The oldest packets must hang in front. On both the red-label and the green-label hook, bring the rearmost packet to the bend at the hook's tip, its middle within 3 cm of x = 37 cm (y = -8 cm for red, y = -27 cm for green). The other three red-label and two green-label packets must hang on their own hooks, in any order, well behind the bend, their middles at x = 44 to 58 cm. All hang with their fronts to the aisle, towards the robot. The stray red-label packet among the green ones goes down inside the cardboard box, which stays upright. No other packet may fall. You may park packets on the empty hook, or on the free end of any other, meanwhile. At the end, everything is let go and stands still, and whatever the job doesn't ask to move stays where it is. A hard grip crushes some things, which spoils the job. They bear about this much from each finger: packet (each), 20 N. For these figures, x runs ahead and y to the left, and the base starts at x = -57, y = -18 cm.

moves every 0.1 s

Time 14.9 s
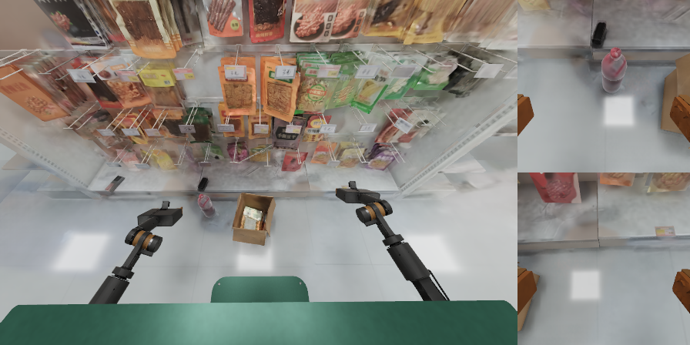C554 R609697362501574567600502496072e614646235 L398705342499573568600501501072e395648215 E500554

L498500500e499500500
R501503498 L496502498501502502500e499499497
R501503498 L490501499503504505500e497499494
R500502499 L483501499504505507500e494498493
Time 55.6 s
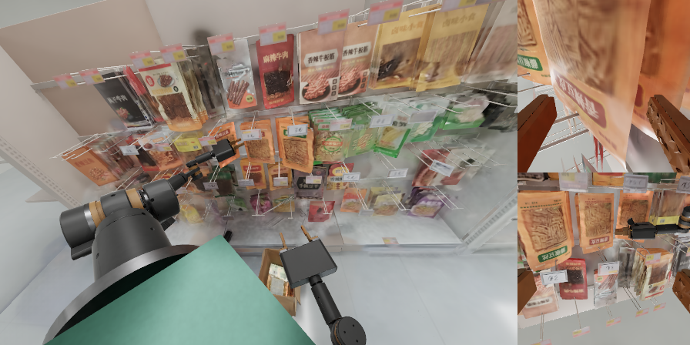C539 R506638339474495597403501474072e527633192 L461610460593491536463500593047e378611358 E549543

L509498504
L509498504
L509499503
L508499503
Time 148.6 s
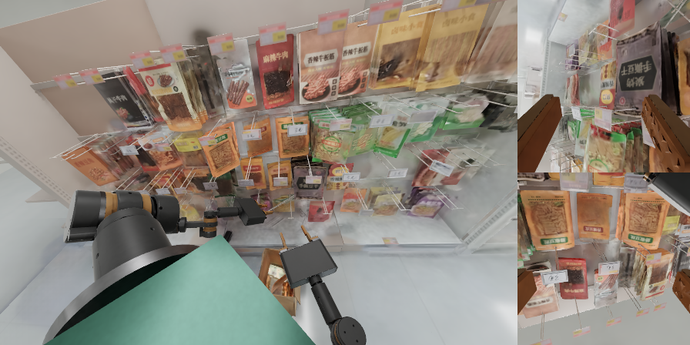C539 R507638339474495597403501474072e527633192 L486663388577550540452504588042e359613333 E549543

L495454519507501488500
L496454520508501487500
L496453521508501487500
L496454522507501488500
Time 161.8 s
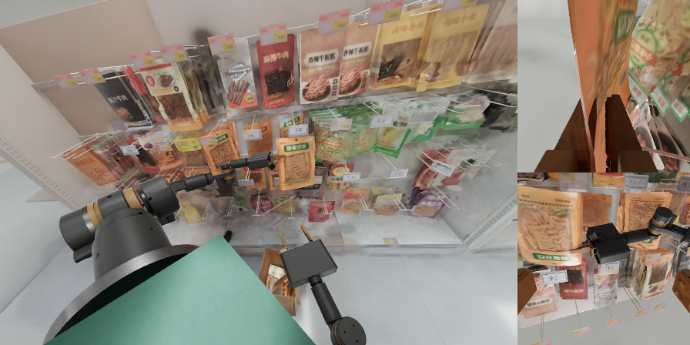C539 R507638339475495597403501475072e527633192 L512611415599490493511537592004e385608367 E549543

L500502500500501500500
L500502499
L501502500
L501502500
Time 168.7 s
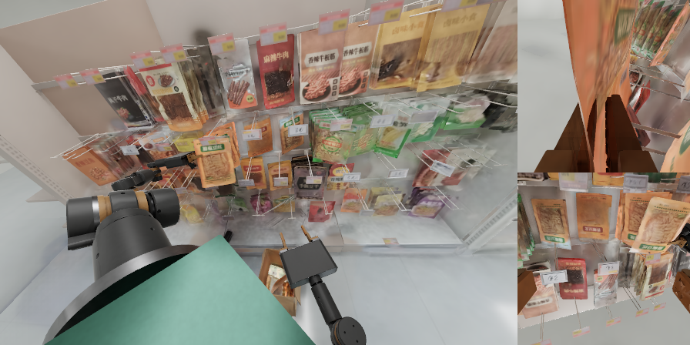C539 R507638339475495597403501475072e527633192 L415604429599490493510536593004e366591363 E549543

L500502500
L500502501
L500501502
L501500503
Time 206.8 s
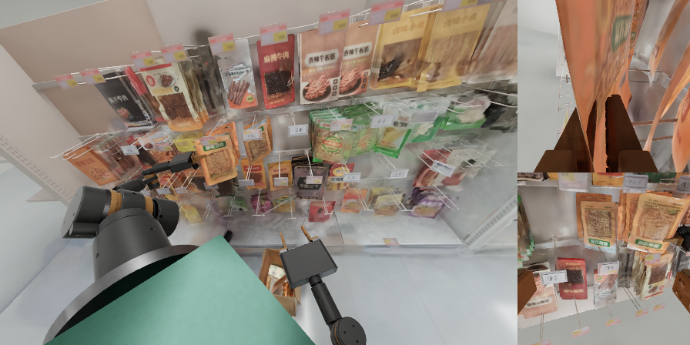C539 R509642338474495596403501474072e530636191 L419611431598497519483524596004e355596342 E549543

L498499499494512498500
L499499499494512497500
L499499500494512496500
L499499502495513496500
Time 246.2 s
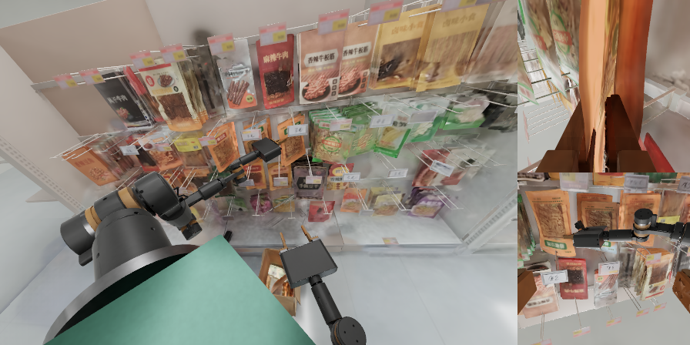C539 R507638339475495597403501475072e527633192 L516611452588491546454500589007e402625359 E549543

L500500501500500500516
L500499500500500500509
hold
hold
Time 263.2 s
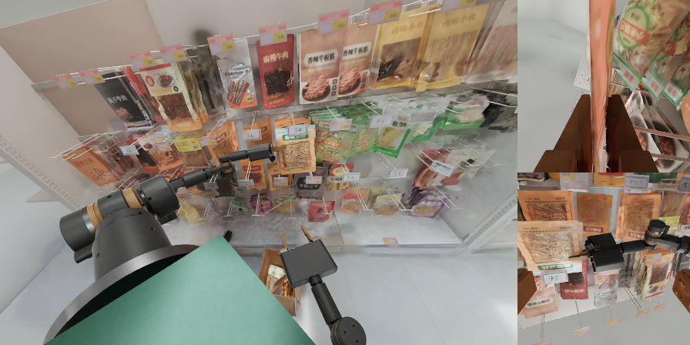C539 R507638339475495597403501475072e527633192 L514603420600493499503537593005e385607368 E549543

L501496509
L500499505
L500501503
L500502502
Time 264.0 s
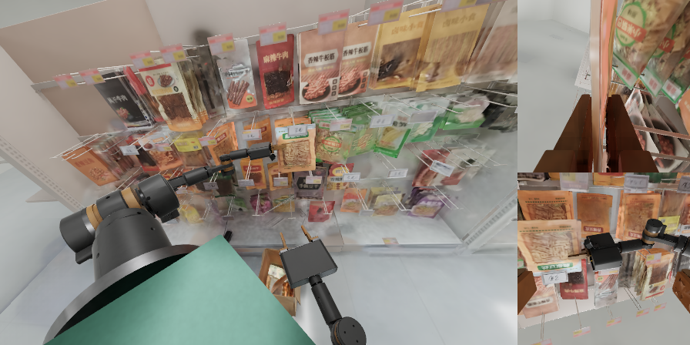C539 R507638339475495597403501475072e527633192 L514603422600493499504536593005e387607369 E549543

L499502500
L499503500
L500503500
L500502500
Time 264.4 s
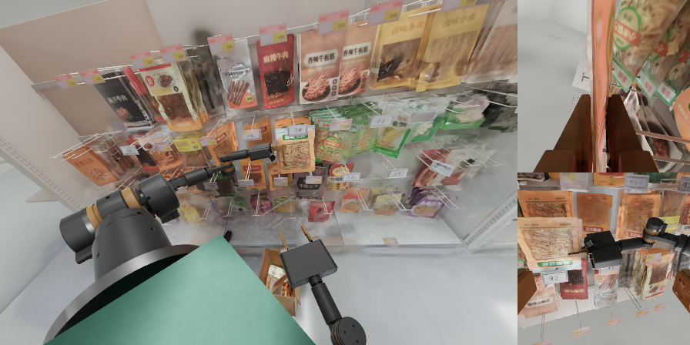C539 R507638339475495597403501475072e527633192 L514604423600493499503536593005e387607369 E549543

L500502500
L500503500
hold
L499500500500495502500
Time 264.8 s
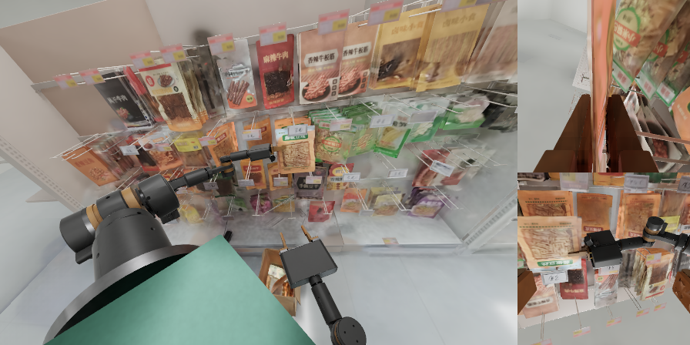C539 R507638339475495597403501475072e527633192 L514605423600494501501536593005e386608368 E549543

L499499499500490504500
L499501497500489505500
L499500498501489505500
L499500498500494503500
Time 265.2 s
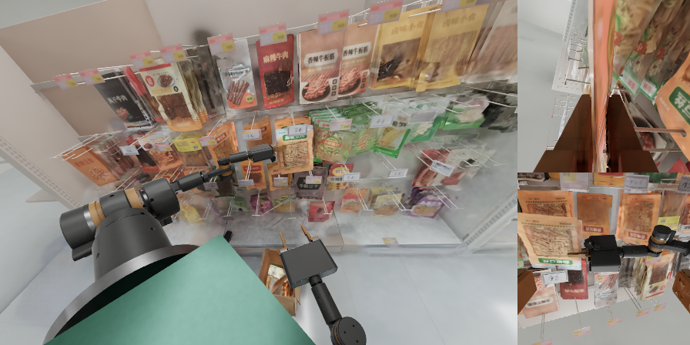C539 R507638339475495597403501475072e527633192 L514605423599500516485536592005e381608364 E549543

L499500498
hold
hold
hold
L500502501500496501500
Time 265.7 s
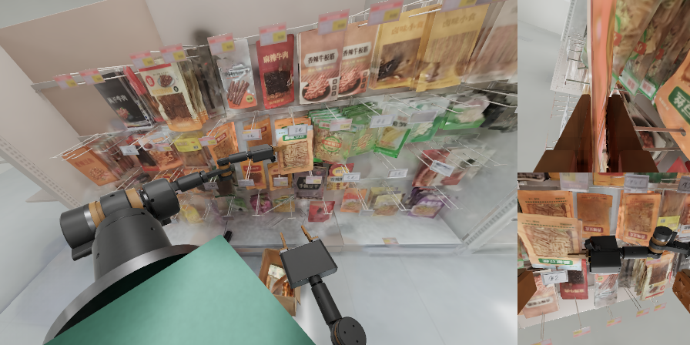C539 R507638339475495597403501475072e527633192 L514604423598501518483535592005e381609364 E549543

L501503502500491503500
L501503506505494501500
L501503510509499499500
L501503513508500499500
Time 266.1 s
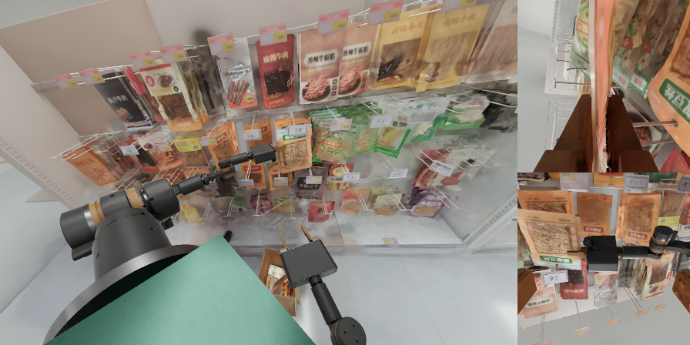C539 R507638339475495597403501475072e527633192 L514605425597500524477528593005e382612362 E549543

L500503513508501499500
L500502513509501499500
L501502513507501499500
L501501512507502498500
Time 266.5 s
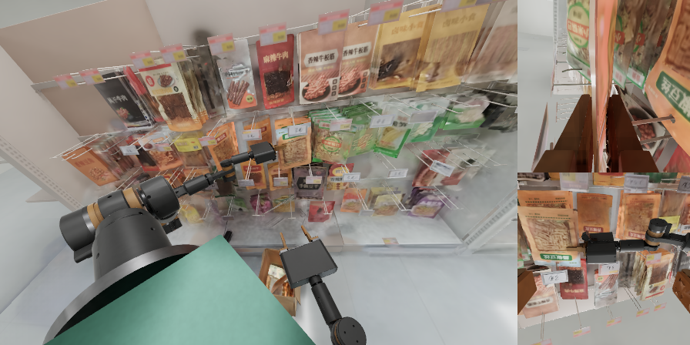C539 R507638339475495597403501475072e527633192 L514607431598496522479515597005e388615362 E549543

L500501513508503498500
L501500512507503499500
L501501513509504499500
L500500514512505499500
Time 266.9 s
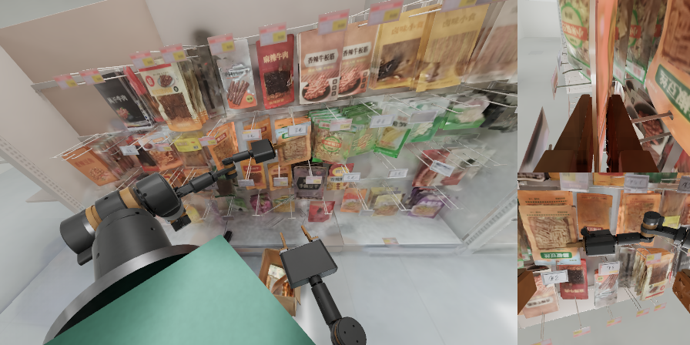C539 R507638339475495597403501475072e527633192 L514608435598492516485504599005e394616365 E549543

L501498511507503499500
L501499509
L500499504500500500515
L500500501500500500515
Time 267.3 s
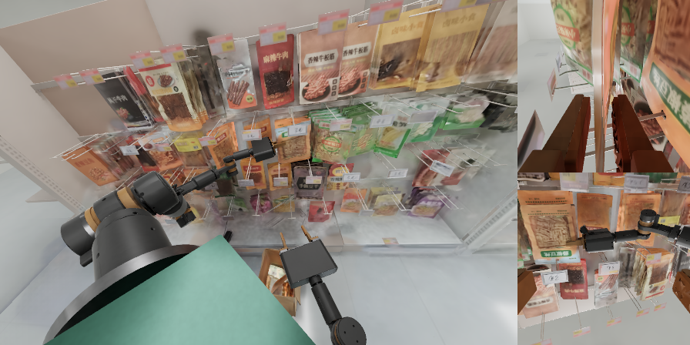C539 R507638339475495597403501475072e527633192 L515608439599491513487499599015e397615367 E549543

L500500500500500500509
hold
hold
hold
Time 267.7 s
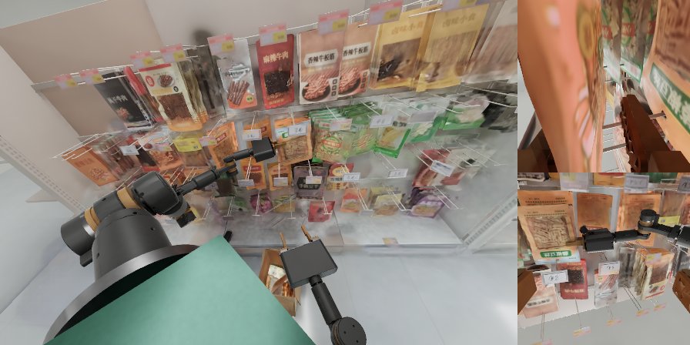C539 R507638339475495597403501475072e527633192 L515608439599491513487499599020e397615367 E549543

L494500499
L488501499
L486502498
L486502498
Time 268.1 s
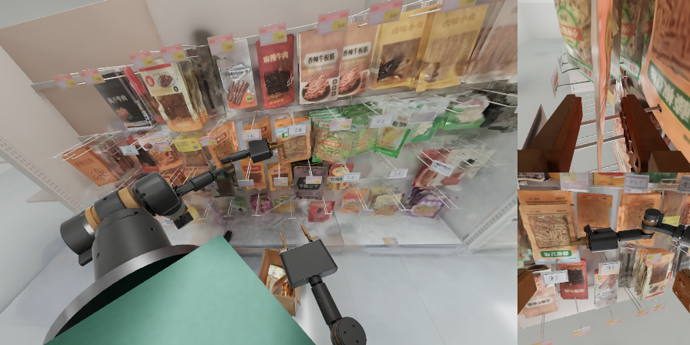C539 R507638339475495597403501475072e527633192 L510609438599491513487499599020e394615366 E549543

L487502499
L488502499
L487502498
L486502498
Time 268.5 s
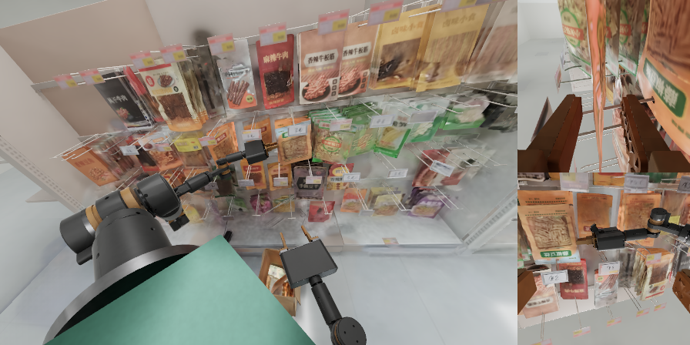C539 R507638339475495597403501475072e527633192 L505609438599491513487499599020e391615364 E549543

L486502499
L487502499
L493501499
L480489497500500500527
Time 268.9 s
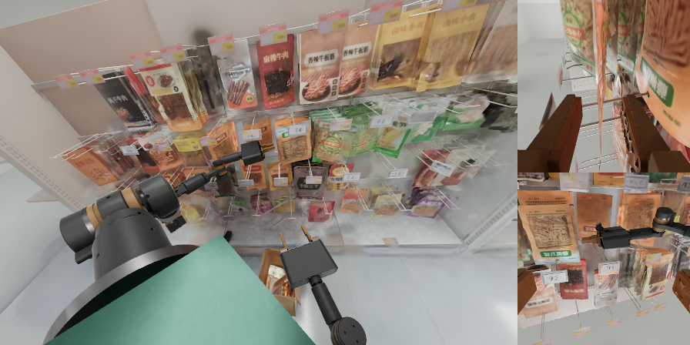C539 R507638339475495597403501475072e527633192 L500609437599490513487499599024e387615362 E549543

L464478495500500500527
L477488497500499500518
L494500499500499500507
hold
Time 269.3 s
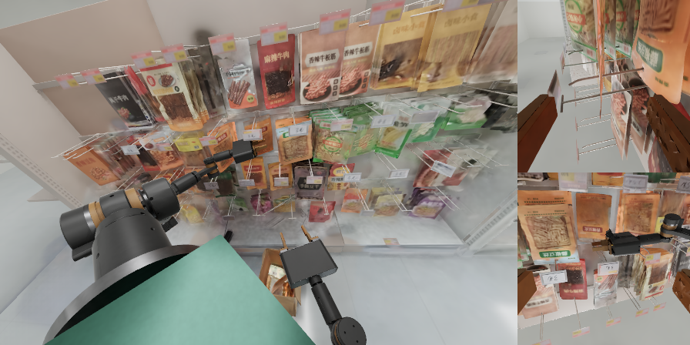C539 R509642338474495597403501474072e530636191 L494608435599490514486499599047e383617358 E549543

hold
hold
L499501505500498500500e501502499
L493503518501490499500e503510491
L483506532502481498500e505520481
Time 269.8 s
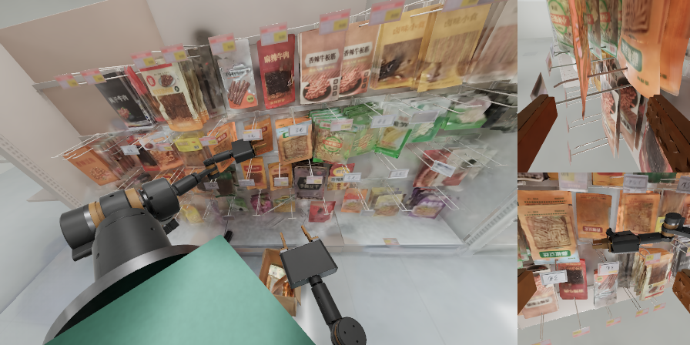C539 R507638339475495597403501475072e527633192 L491604440597489520480498598047e382614358 E549543

L471510541501475498500e508527472
L459515544500470499500e511531467
L449518541499469500500e512529465
L446522533498472500500e513526466
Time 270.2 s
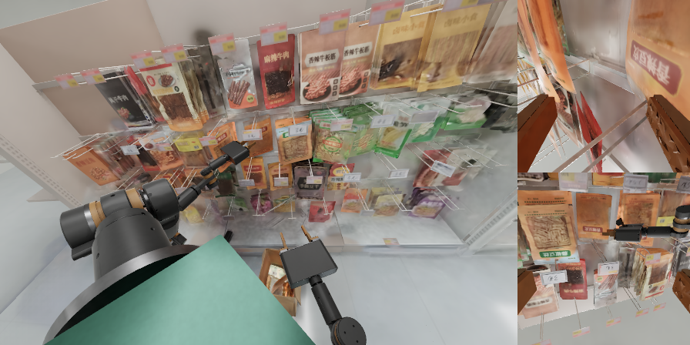C539 R507638339475495597403501475072e527633192 L471612460577489563436498577047e386627344 E549543

L453520522498478500500e511519473
L469513512498486500500e507511483
L488505503499495500500e503504493
hold
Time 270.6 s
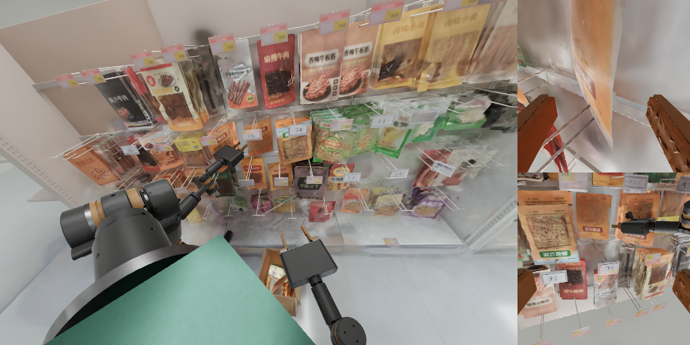C539 R507638339475495597403501475072e527633192 L460617465564490576424499565047e389632337 E549543

hold
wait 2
L505500504
L510499507
L512497508
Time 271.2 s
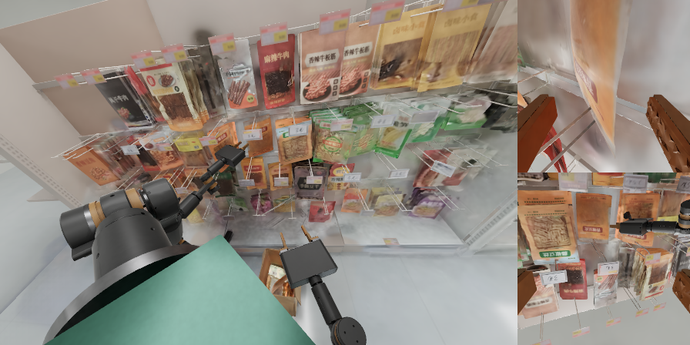C539 R509642338474495597403501474072e530636191 L464620465564490576423500564047e393636337 E549543

L512498508
L510498507
L508498507
L507498508
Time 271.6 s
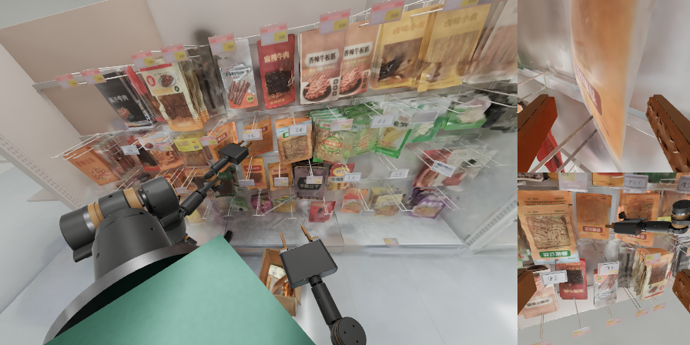C539 R507638339475495597403501475072e527633192 L466616469564490576424500565047e394632342 E549543

L506498508
L506498507
L506498506
L505499506
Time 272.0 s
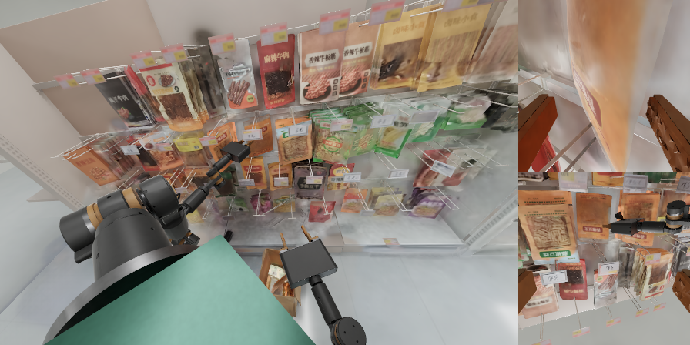C539 R507638339475495597403501475072e527633192 L468616472564490576424500565047e396631345 E549543

L505499505
L504499504
L502499503
L502499499499501500492
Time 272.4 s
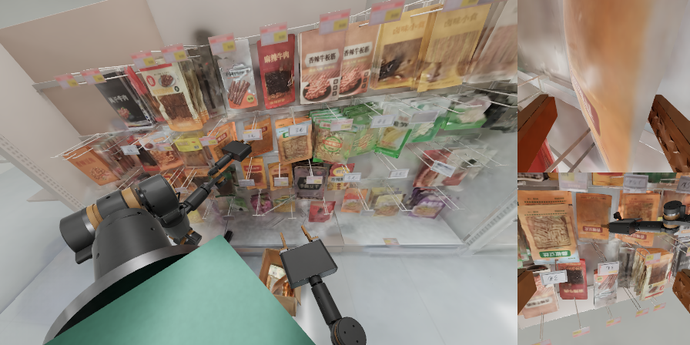C539 R507638339475495597403501475072e527633192 L470615474564490576424500565045e398631347 E549543

L503499497499502500492
L503500496
L503500497
L502500498500501500500
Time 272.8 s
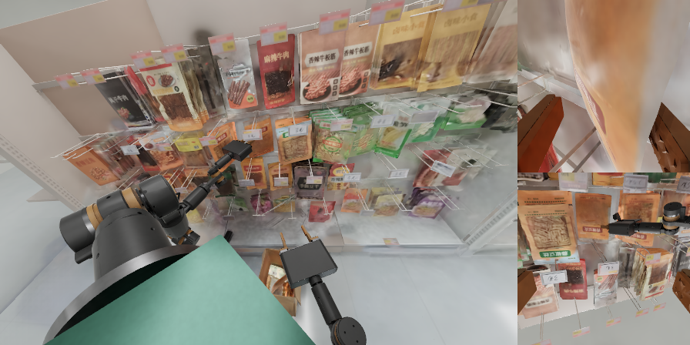C539 R507638339475495597403501475072e527633192 L471615473566491575425500566040e396630347 E549543

L502500498500502500490
L502500498500502500491
L502499498500502500500
L501499498
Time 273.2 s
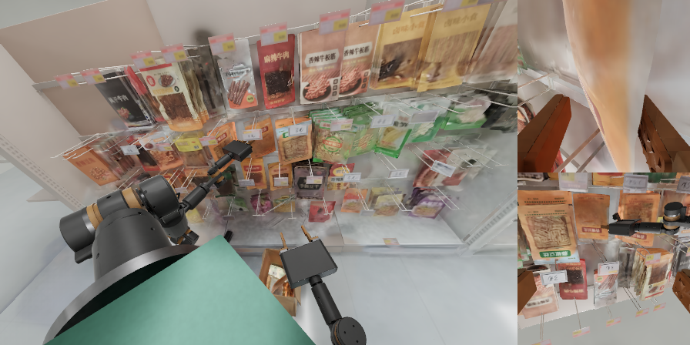C539 R507638339475495597403501475072e527633192 L472615472568491573427500568032e395630347 E549543

L501500498500501500490
L502500498500502500490
L502499498
L501500499500502500500
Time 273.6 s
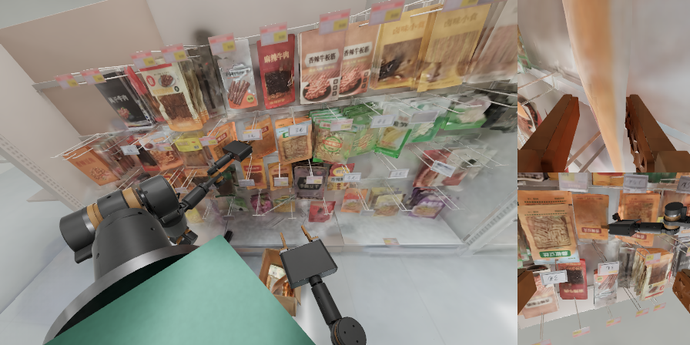C539 R507638339475495597403501475072e527633192 L473615471569491571428500570023e395629348 E549543

hold
L501500499500501500491
L502499498500501500491
L502499499
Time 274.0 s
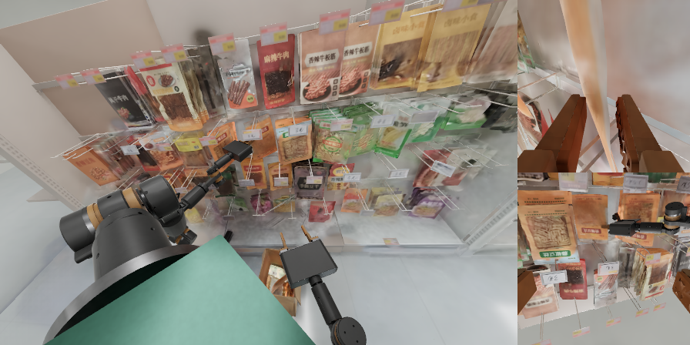C539 R507638339475495597403501475072e527633192 L473615471571491570429500571015e394628348 E549543

L502500499500502500500
L502500499
L501500500500500500491
L500500500500500500491
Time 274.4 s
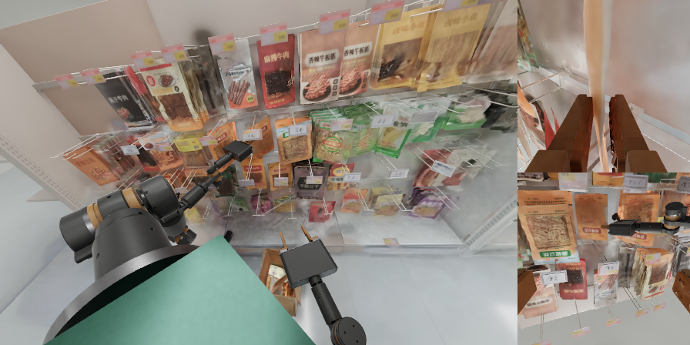C539 R507638339475495597403501475072e527633192 L474615471572491569431500572007e394628349 E549543

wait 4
L500500500500500500507
L500500500
hold
hold
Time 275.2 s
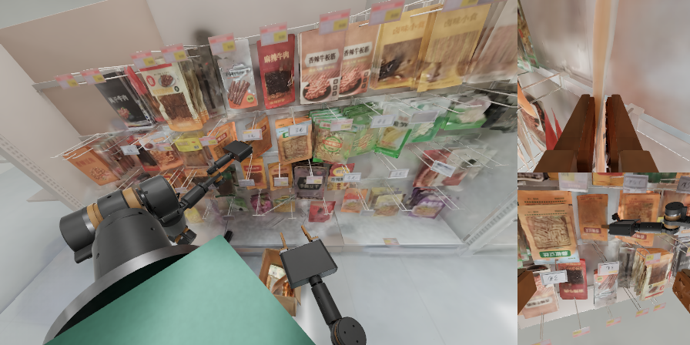C539 R507638339475495597403501475072e527633192 L474615471572491569431500572005e393628349 E549543

L499498494500504501500
L498496488501508501500
L496498487501509501500
L497499491500506500500
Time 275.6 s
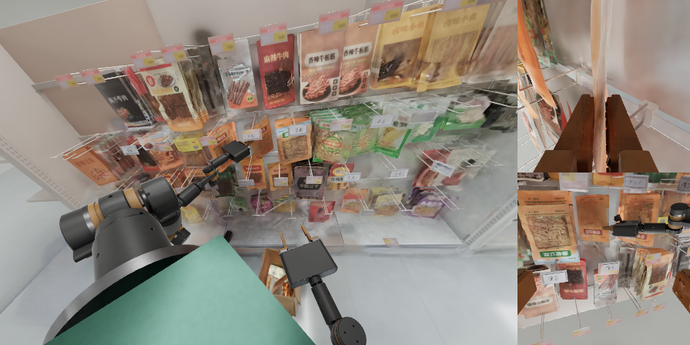C539 R507638339475495597403501475072e527633192 L473614466578491561438500579005e389625350 E549543

L497499492500506500500
L497499488500510500500
L496499488501510501500
L496500488500507501500
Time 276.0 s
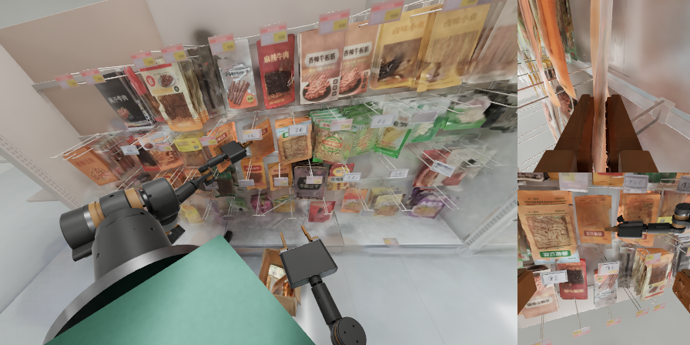C539 R507638339475495597403501475072e527633192 L472613461586491550450499586005e384621352 E549543

L497499487500507500500
L498499487500507500500
L497499487499508501500
L497499486499509501500
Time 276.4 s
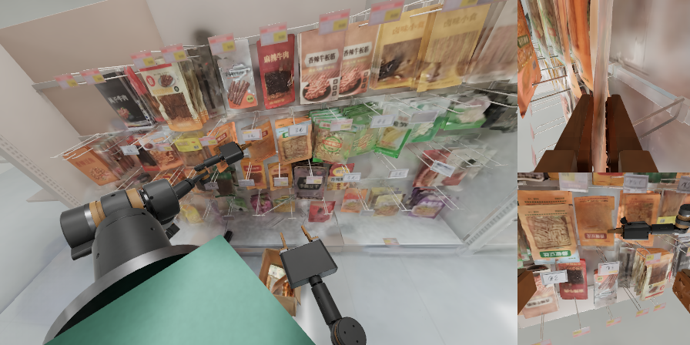C539 R507638339475495597403501475072e527633192 L471612455592491539461500592005e380617353 E549543

L498499490499507500500
L498499490496506500500
L498498488494506501500
L498498486493507501500
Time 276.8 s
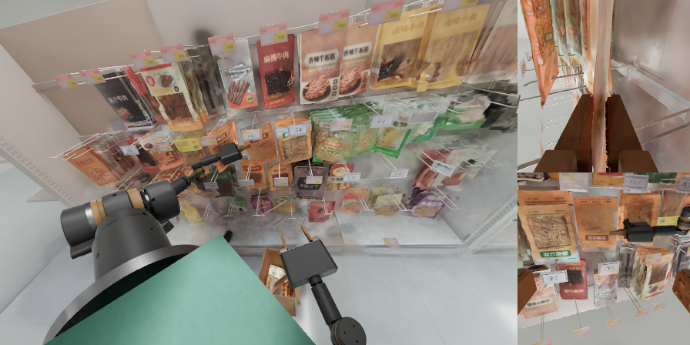C539 R507638339475495597403501475072e527633192 L470612450595494530470507595005e377613355 E549543

L498499489495506500500
L498499490495505500500
L498498488493506500500
L499499489495505500500
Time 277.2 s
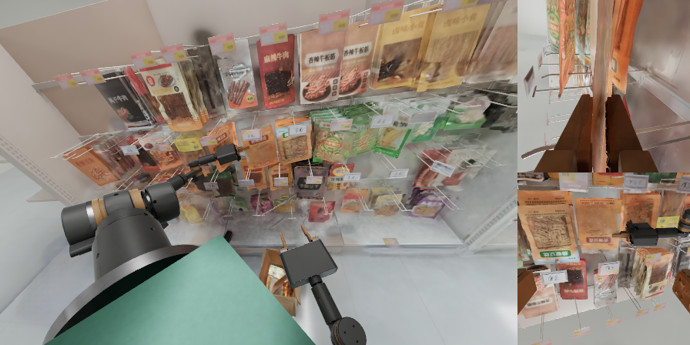C539 R507638339475495597403501475072e527633192 L469611445597496522479516596005e373609356 E549543

L499499489495505500500
L499498487493505500500
L499499489494504500500
L499500488495505499500
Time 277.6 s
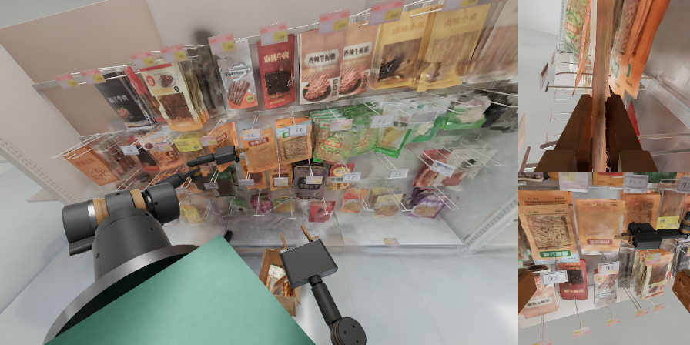C539 R507638339475495597403501475072e527633192 L469610439599497515486525596005e371607356 E549543

L499498487494505499500
L498498487493505500500
L499499489494504500500
L499499489497503499500
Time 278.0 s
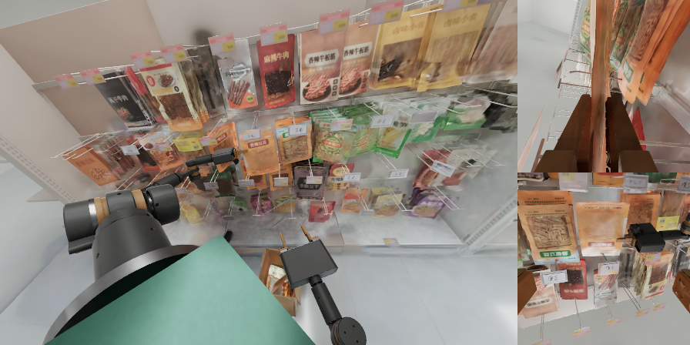C539 R507638339475495597403501475072e527633192 L468610434600497509493534594005e369605356 E549543

L499499487498504498500
L499499487498504499500
L499499486498503499500
L499499487499503499500
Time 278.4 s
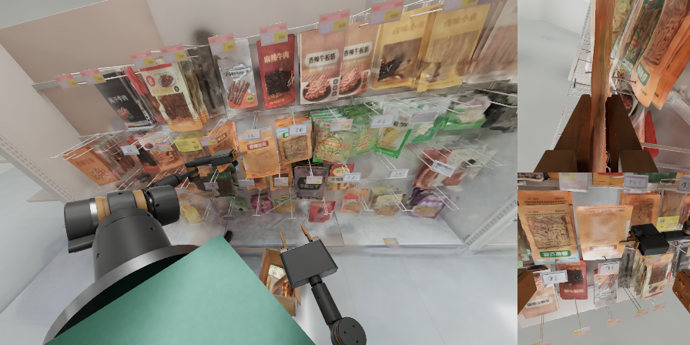C539 R507638339475495597403501475072e527633192 L468609428600495503499536593005e368605354 E549543

L500498488
L500495488
L499497492
L499497492
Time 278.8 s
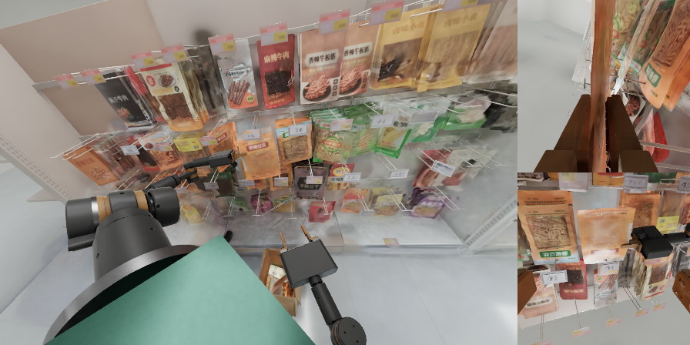C539 R507638339475495597403501475072e527633192 L468607424600495502500536593005e366605351 E549543

L499496490
L499498490
L499500490
L500504493
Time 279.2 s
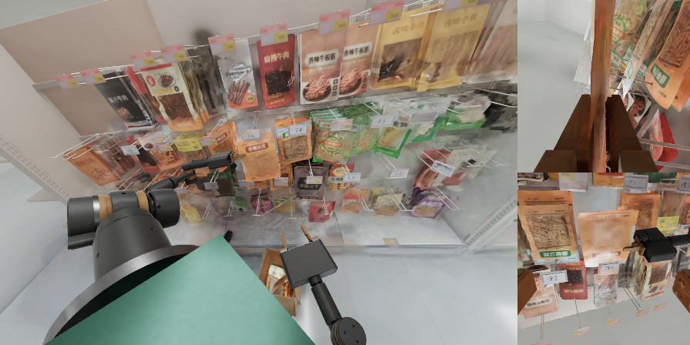C539 R507638339475495597403501475072e527633192 L468607420600495502500536593005e364606348 E549543

L500507497
L500508498
L500508497
L500508498
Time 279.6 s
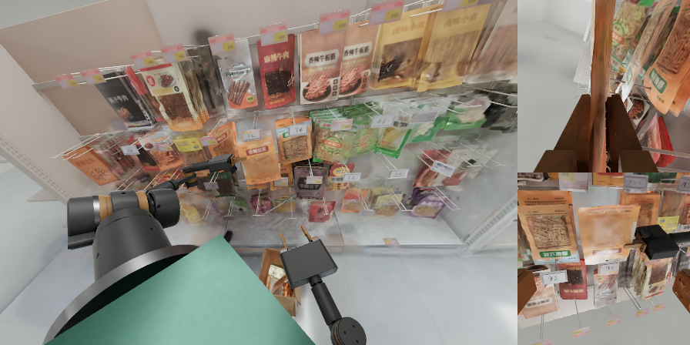C539 R507638339475495597403501475072e527633192 L468610419600495502500536593005e364607347 E549543

L500508498
L500507498
L500507499
L500506499
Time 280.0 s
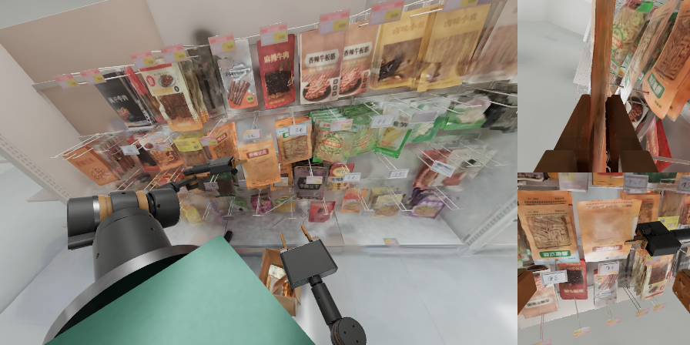C539 R507638339475495597403501475072e527633192 L467613418600495502500536593005e364608346 E549543

L501505499
L501504499
L500504499
L500504499
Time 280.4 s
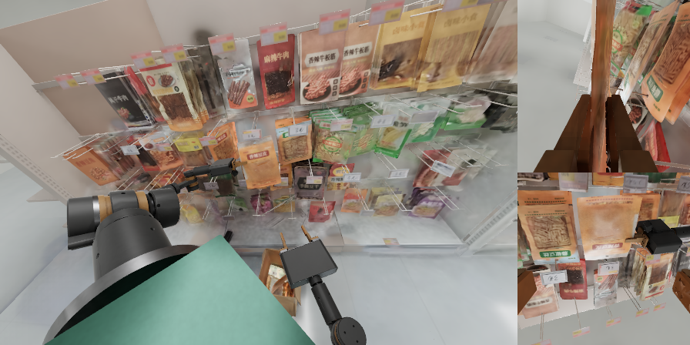C539 R507638339475495597403501475072e527633192 L468615418600495502500536593005e365609346 E549543

L500504499
L500503500
L500503500
L500503499
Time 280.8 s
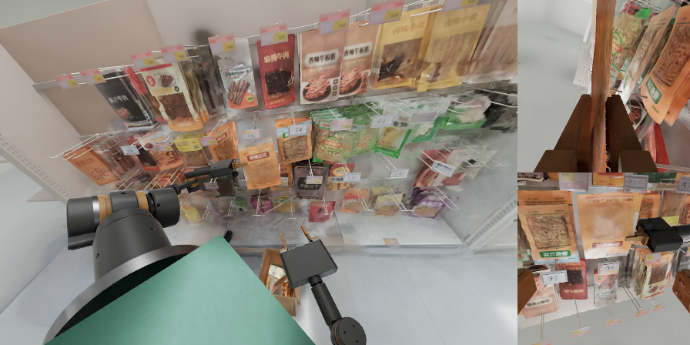C539 R507638339475495597403501475072e527633192 L467617417600495502500536593005e365610345 E549543

L501502499
L501502500
L500502500
L500502499
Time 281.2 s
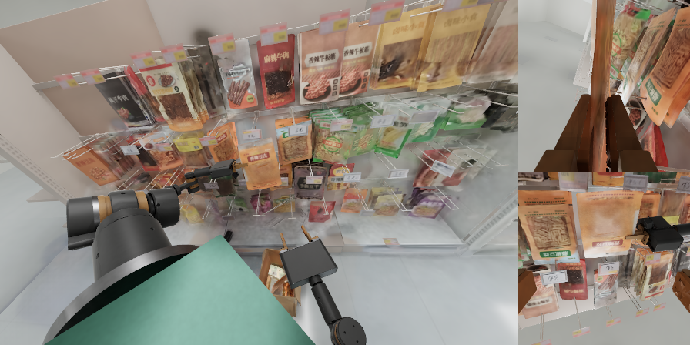C539 R507638339475495597403501475072e527633192 L468618417600495502500536593005e365610345 E549543

L500502499
L500503499
L500503500
L500502500
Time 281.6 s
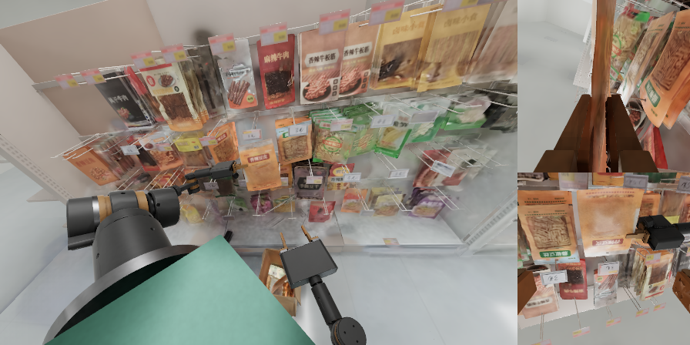C539 R507638339475495597403501475072e527633192 L468619417600495502500536593005e365610345 E549543

L500502500
L500502499
L501500499
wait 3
L510502501e504503503
